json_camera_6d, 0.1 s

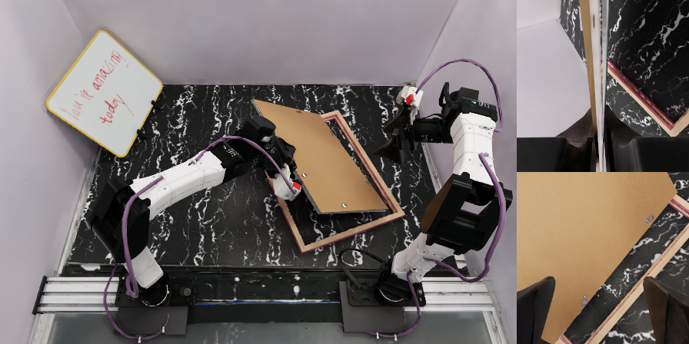R 327 -87 896, -79 -11 60, 46 -75 48, 86. L 89 -55 904, 77 6 63, -51 65 56, 5. Camera 957, 0 -51 -86
{"right": {"position": [0.327, -0.087, 0.896], "rotation": [-0.396, -0.656, -0.642, 0.461, -0.747, 0.479], "gripper": 0.086}, "left": {"position": [0.089, -0.055, 0.904], "rotation": [0.380, 0.756, -0.533, -0.509, 0.652, 0.562], "gripper": 0.005}}

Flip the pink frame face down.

{"right": {"position": [0.327, -0.087, 0.896], "rotation": [-0.396, -0.656, -0.642, 0.461, -0.747, 0.479], "gripper": 0.087}, "left": {"position": [0.102, -0.057, 0.907], "rotation": [0.344, 0.778, -0.525, -0.468, 0.627, 0.623], "gripper": 0.000}}
